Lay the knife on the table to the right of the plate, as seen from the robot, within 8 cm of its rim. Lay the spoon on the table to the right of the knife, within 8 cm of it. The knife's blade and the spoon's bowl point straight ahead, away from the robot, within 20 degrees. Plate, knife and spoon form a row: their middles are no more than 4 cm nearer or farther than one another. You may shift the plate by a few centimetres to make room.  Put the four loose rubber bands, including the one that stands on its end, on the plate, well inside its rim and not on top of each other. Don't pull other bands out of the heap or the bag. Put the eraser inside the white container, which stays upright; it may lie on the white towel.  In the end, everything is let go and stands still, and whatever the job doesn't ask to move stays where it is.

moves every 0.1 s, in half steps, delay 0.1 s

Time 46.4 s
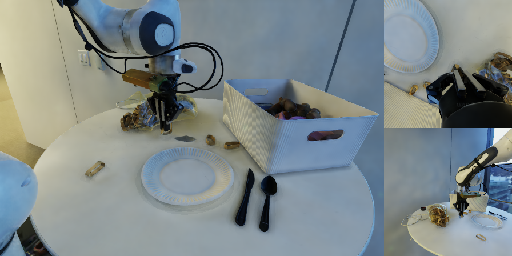C526 R482576403499600501422499563012e432464304

R527476397498506498490
R525490385
R521498380500502496490
R511500399
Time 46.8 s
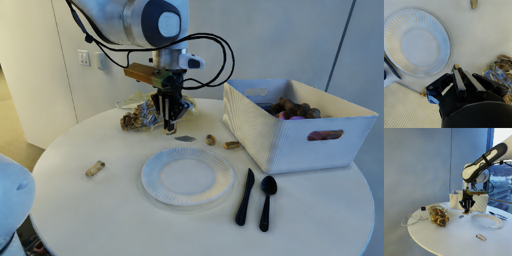C526 R486572392498600501425498566012e430464295

R509502401
R511502399500500496490
R516502390
R513502404
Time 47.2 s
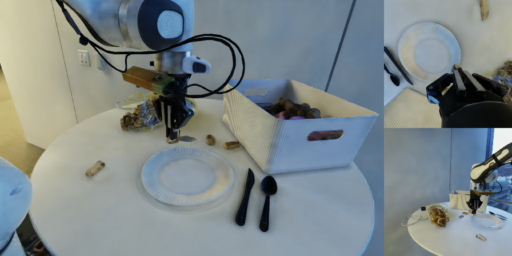C526 R489572379499600501426498568012e427465285

R513502404500500496490
R511502401
R514504394498500496490
R511504407
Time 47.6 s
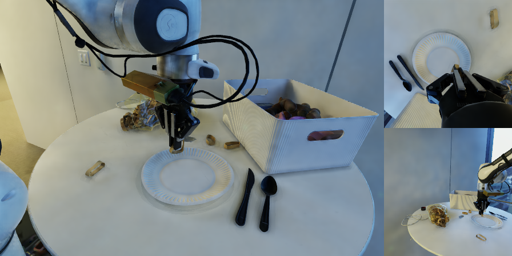C526 R492572367499600501428498569012e423467277

R508512419
R506520431
R503522445498498496490
R500528462
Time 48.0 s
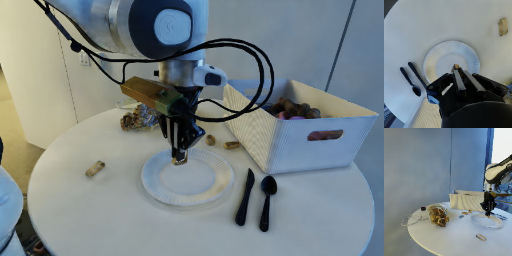C526 R494573357498600501429498570012e420469272

R500532474
R502534482499496494490
R505534487501496494490
R507534489501496492490
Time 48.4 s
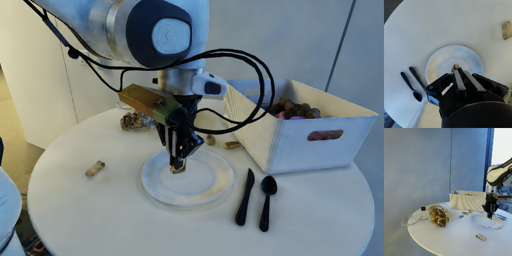C526 R493576354497600500429498571012e419469271

R509532489499496492490
R511532489499498492490
R511534491499498494490
R513530491499498494490
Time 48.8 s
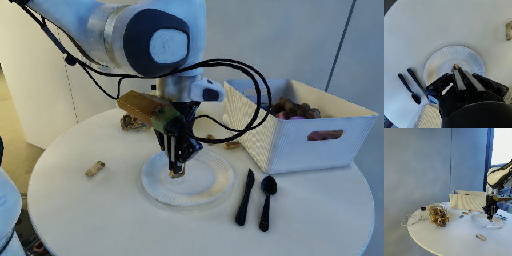C526 R493579353498600501429498570012e419469271

R513524493499498494490
R511518493499496494490
R511514493499496494490
R511514493499496494490
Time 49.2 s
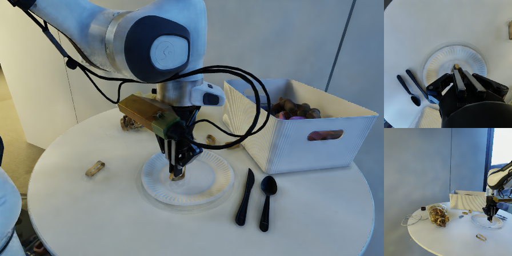C526 R493581353497600501429498571012e420469272

R511514493499496494490
R509512493499498494490
R506510495
R502504498
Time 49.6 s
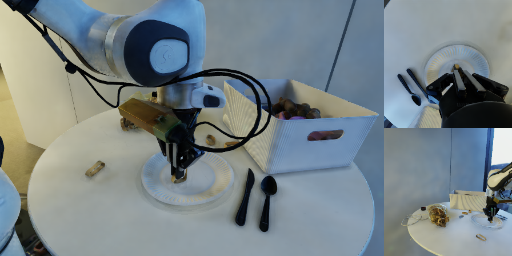C526 R494582352500600501428499570012e420469272

hold
hold
hold
hold
R500498500500500500526
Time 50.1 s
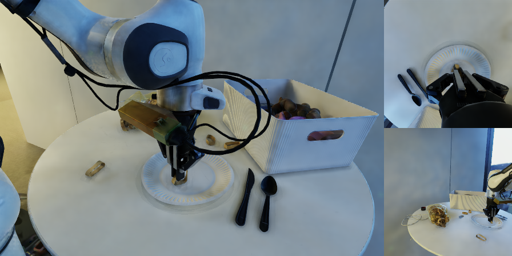C526 R495583352500600501428500570012e420469272

R500498500500500500526
R500498500500500500526
R500496500500500500517
R500468500500500500508
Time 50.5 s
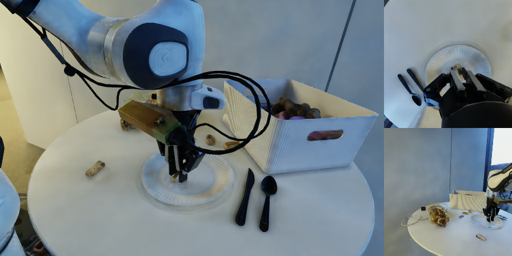C526 R495583352500600501428500570034e419469272

R500440500
R505432508500502500500
R507434511500506500500
R521454532502514500514
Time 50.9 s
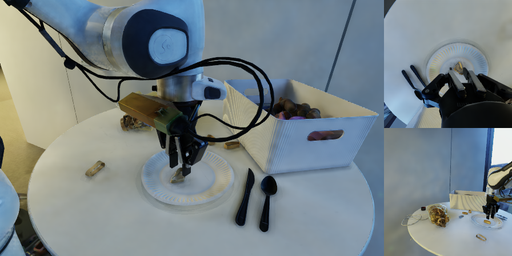C526 R496577353503600501428501569038e418469271

R535472551502524498514
R545484568504530498512
R542494566502528498500
R549502576504528498500
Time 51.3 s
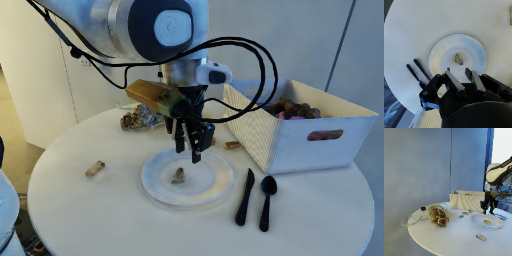C526 R500572357507600503433502574052e418469272

R554504581504530496500
R561504589506534495500
R551504578504530498500
R554504581504530496500
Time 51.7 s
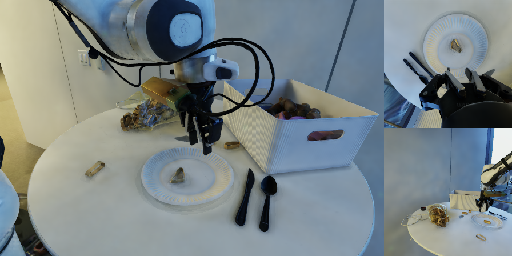C526 R509572367512599505444503583052e424466283

R556504585506532495500
R561502593505534493500
R552502580506528495500
R554506581506528495500
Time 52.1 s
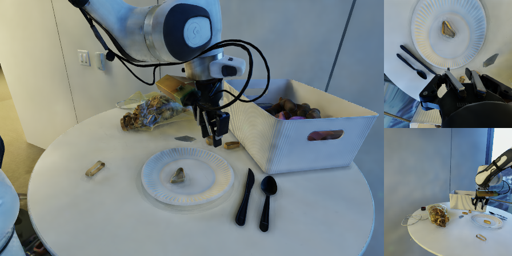C526 R517572377518598506455503589052e429464293

R558508583506530495500
R558508579506530495500
R555514575506530495500
R551520570506528495500
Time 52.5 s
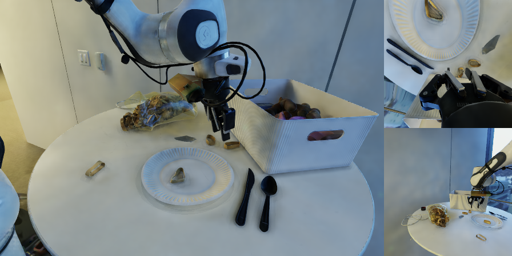C526 R524573386523597506466502594052e434465303

R548532562506528495500
R545538552504526496500
R534532539504520496500
R527532528502514498500
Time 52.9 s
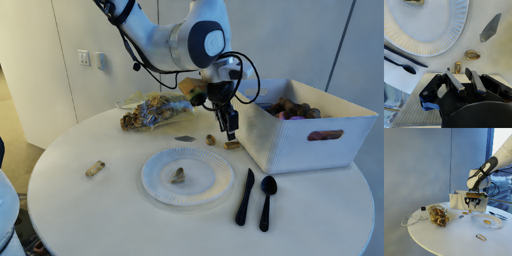C526 R530577393526596506476500597052e439466311

R522530520500510498500
R520526516500508498500
R519524514500508498500
R517522512500508498500
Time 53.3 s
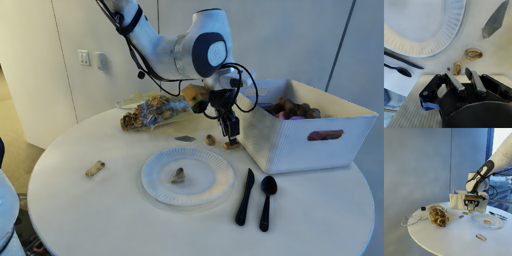C526 R532582395526596505479500598052e441467315

R517520512500508498500
R515518513502508498500
R515516511502506498500
R515514511500506498500
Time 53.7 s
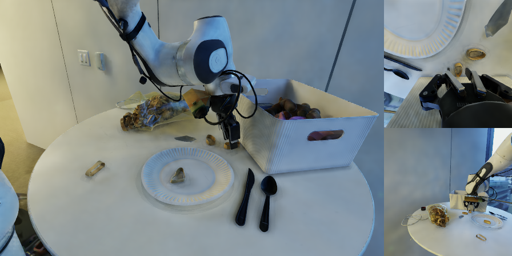C526 R533585396527596505480500598052e443468318

R511510509500506498500
R509506509
R509500509
R509498509
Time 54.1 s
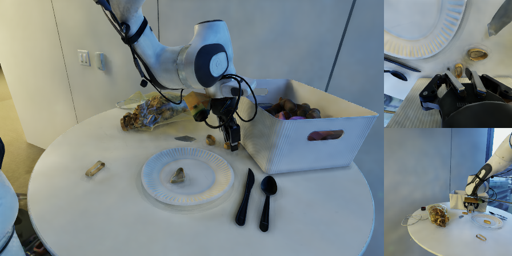C526 R534587396527596505480500598052e443468319

R509498509
R507500507
R505502506
R502502504
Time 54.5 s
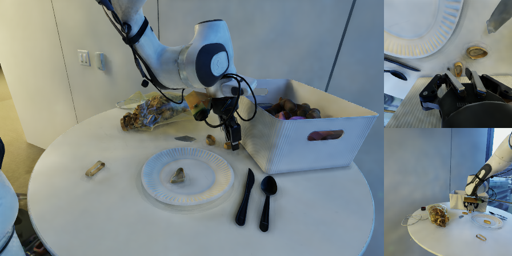C526 R535586396528596505482500598052e444469319

hold
hold
hold
hold
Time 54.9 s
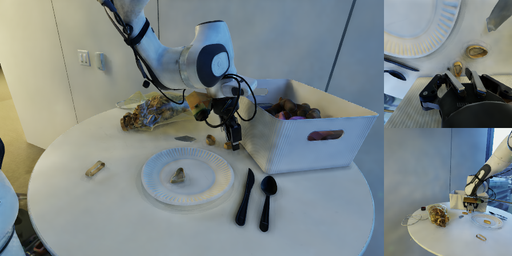C526 R535587397528596505483500598052e444469320

hold
hold
hold
hold
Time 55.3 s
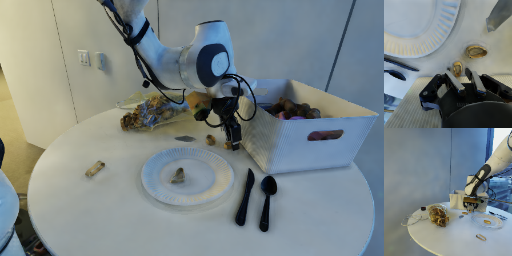C526 R535587397528596505483500598052e444469320

hold
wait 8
R498498498500500502460
R498498498500500502460
R498496500500500500460
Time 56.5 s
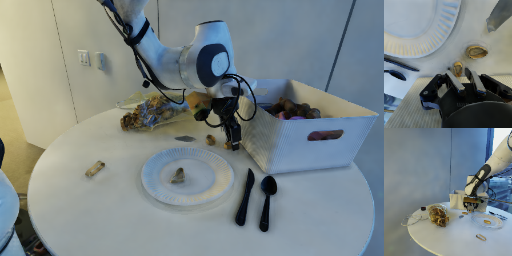C526 R535587397528596505483500598045e444469320

R498496500500500500461
R498496500500500500470
R498496500500500500477
R496490500500500500477
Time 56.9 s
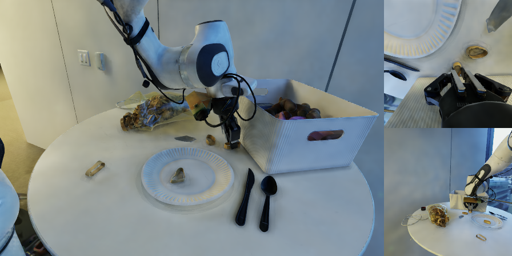C526 R535587397528596504483500599024e444469320

R494484501500500500477
R490468499
R486452497500498500490
R479444488500496500490
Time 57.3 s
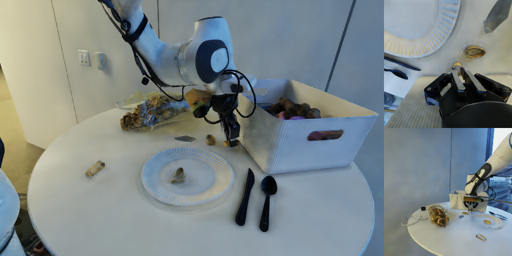C526 R534584397528596504483500599024e443468318

R474442478500494500490
R464450457500490500490
R452458438500486500490
R442476419500484500490
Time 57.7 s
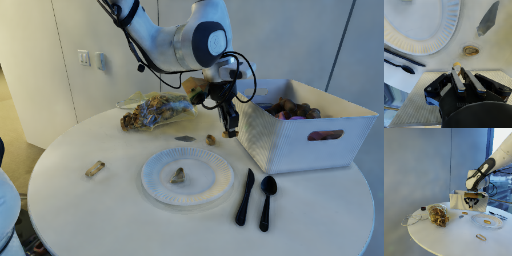C526 R531575394527596505481500598024e439466312

R437486407502484500490
R436492399502484498490
R448496414502486498490
R448498416502486498490
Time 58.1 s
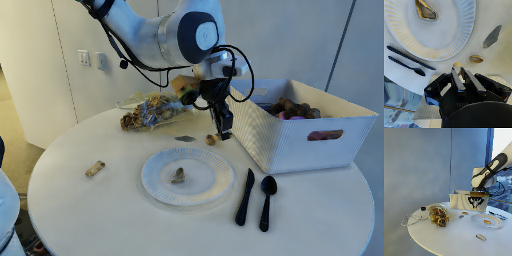C526 R524572383526596506476501597024e432464300

R448500416502486498490
R447502410502484498490
R455502422502486498490
R454502420502486498490
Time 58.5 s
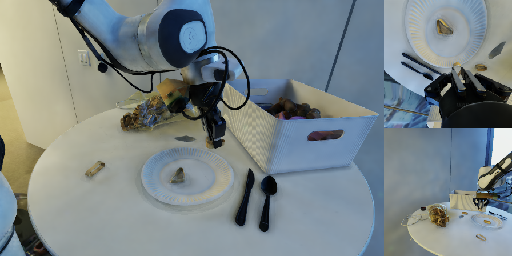C526 R517572372526596507471501596024e426465288

R452502416502486498490
R449504408502486498490
R457504422504488498490
R461508431504488496490
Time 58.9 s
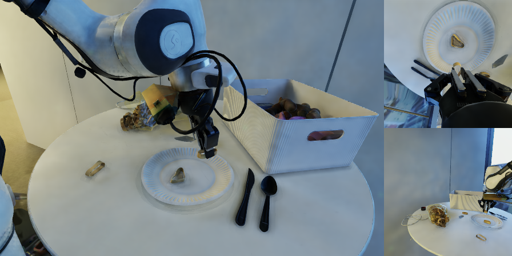C526 R511573361524597508466501594024e418467277

R466516439504488496490
R475530450502488496490
R484538461502490496490
R494530476502492496490
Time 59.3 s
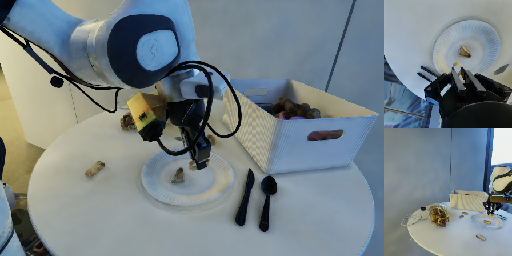C526 R506575353524597510462500593024e412471269

R505530489504494496490
R512528499503494494490
R516528501503496494490
R518530502503496494490
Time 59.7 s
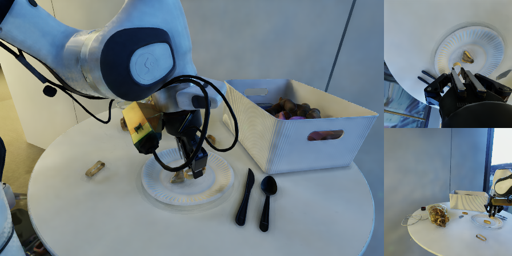C526 R505579351523597510461500592024e411471268

R520530502501496494490
R522530502502496496490
R522530502e526486526
R520526500
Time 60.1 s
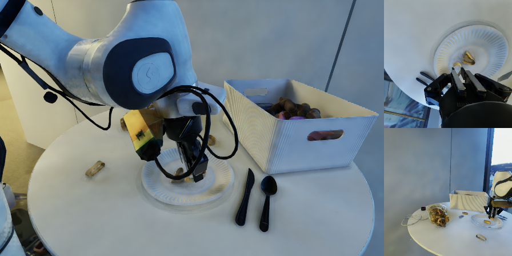C526 R505581351523597510460500592024e412471270

R518520502502498496490
R513514509504498496490
R511510511504498496490
R511508511504498496490
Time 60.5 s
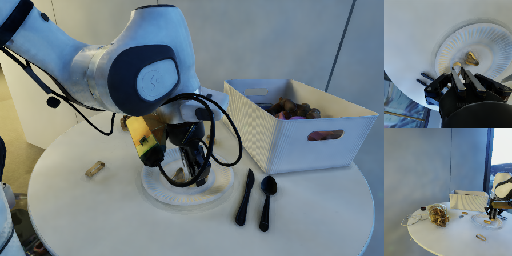C526 R506583350523597510460500592024e414470271

R509508511504498496490
R507508507
R505508506
R502504502
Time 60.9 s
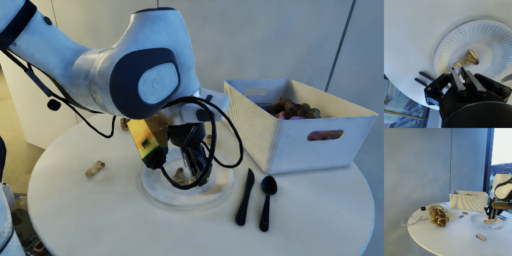C526 R507584351525596511459500591023e415469272

hold
hold
hold
hold
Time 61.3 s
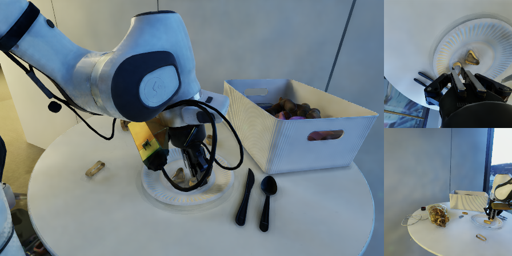C526 R508585352525596511459500591023e416469273

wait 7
R500498498500500498514
R500498498500500498512
R492470497498494500512
R484442496498488500505
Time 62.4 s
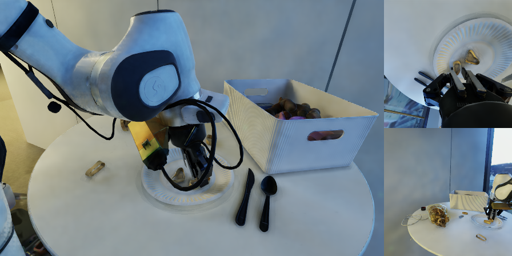C526 R508584352526596512459500591033e415469272

R483434508496478502516
R486432521494470505517
R493444551491458507517
R499460576489450509509
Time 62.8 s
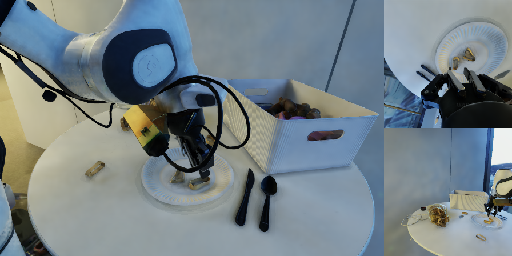C526 R507576352527596513452502588048e413472267

R509478594487444511500
R517492601483442512500
R524504604481440512500
R530510606479440512500
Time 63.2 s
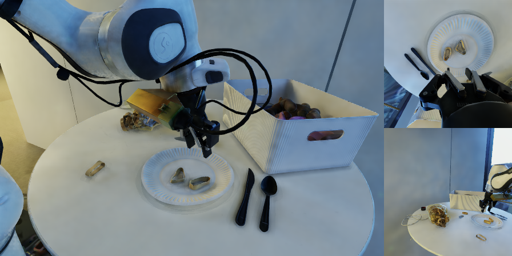C526 R507571364522596516431504572053e420471268

R532510607479440510500
R534510607479440510500
R534508609479440508500
R532508609481440508500
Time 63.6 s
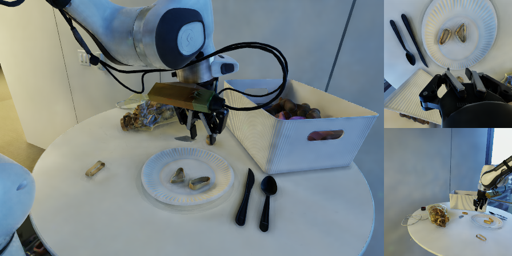C526 R511572377515598516413505549053e432467281

R533510611481440508500
R531514612481438508500
R528520602480444506500
R525526594482450506500
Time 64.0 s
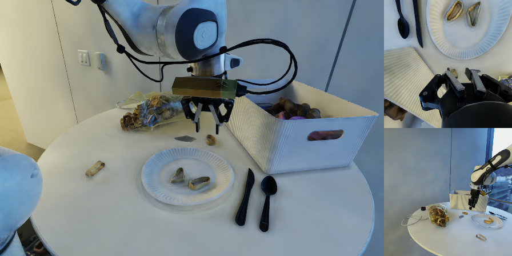C526 R514572391509599513403506523053e438465297

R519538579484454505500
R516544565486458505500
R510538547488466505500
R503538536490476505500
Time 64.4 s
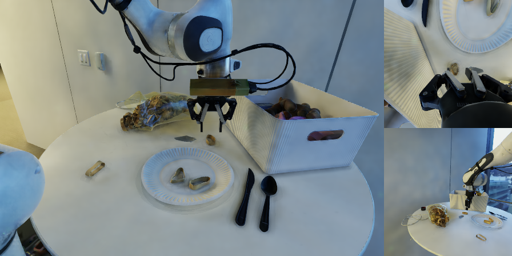C526 R518577399506599509400506502053e440466312

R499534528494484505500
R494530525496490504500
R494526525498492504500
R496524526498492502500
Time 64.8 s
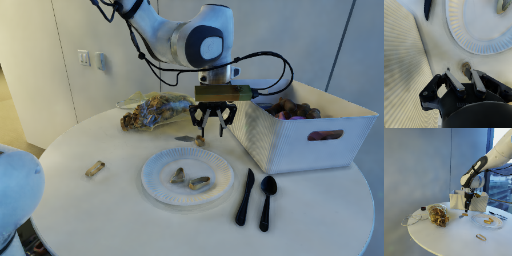C526 R518582400505600506400505497053e440468318

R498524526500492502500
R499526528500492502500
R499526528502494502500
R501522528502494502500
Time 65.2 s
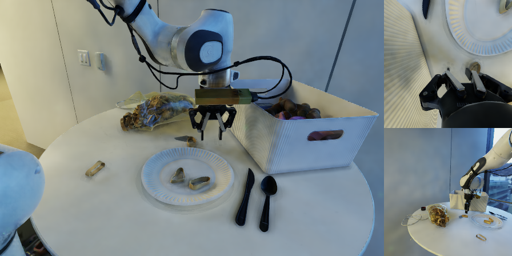C526 R518584400504600505400504495053e440468320

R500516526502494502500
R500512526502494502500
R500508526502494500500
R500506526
